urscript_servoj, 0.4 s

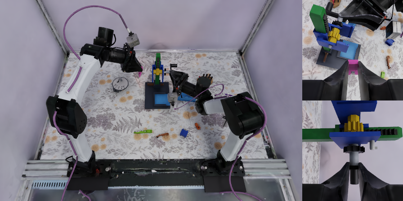R joints 19 101 39 61 -39 -90, 418 -81 192, 54 84 -2, 2 0 100, 16. L joints -15 104 104 -48 57 31, 378 67 292, 14 -90 -41, -96 -22 16, 15. Camera -192 20 958, 51 0 -86, -1 -100 0
servoj([0.3264, 1.7713, 0.6840, 1.0635, -0.6785, -1.5662]) # right
rq_move(209) # right
servoj([-0.2632, 1.8067, 1.8183, -0.8291, 0.9970, 0.5414]) # left
rq_move(210) # left

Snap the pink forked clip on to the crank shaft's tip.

servoj([0.3330, 1.7721, 0.6840, 1.0658, -0.6750, -1.5668]) # right
rq_move(254) # right
servoj([-0.2251, 2.0701, 2.0381, -0.4338, 1.2749, 0.1915]) # left
rq_move(255) # left
